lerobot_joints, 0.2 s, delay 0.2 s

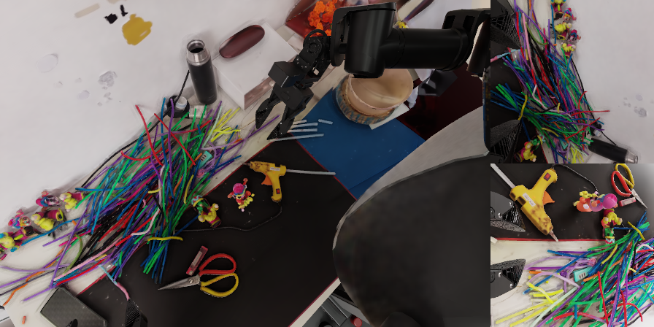R joints -22 -44 44 -121 -4 46 56, 353 -53 86, 3 61 -79, 100 -5 -1, 38. L joints 33 9 60 -140 0 45 -78, 264 446 223, 73 -31 -61, -39 -92 -1, 92. Camera 159 195 754, 23 -21 -95, -68 -73 0
{"right_j1.pos": -22.4, "right_j2.pos": -44.5, "right_j3.pos": 44.2, "right_j4.pos": -120.5, "right_j5.pos": -3.8, "right_j6.pos": 46.1, "right_j7.pos": 55.6, "right_grip.pos": 42, "left_j1.pos": 33.4, "left_j2.pos": 9.0, "left_j3.pos": 60.4, "left_j4.pos": -140.3, "left_j5.pos": -0.1, "left_j6.pos": 45.3, "left_j7.pos": -77.5, "left_grip.pos": 100}

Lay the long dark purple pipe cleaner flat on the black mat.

{"right_j1.pos": -22.7, "right_j2.pos": -44.7, "right_j3.pos": 43.9, "right_j4.pos": -109.2, "right_j5.pos": -0.5, "right_j6.pos": 39.8, "right_j7.pos": 56.1, "right_grip.pos": 28, "left_j1.pos": 33.4, "left_j2.pos": 9.0, "left_j3.pos": 60.4, "left_j4.pos": -140.3, "left_j5.pos": -0.1, "left_j6.pos": 45.3, "left_j7.pos": -77.5, "left_grip.pos": 100}
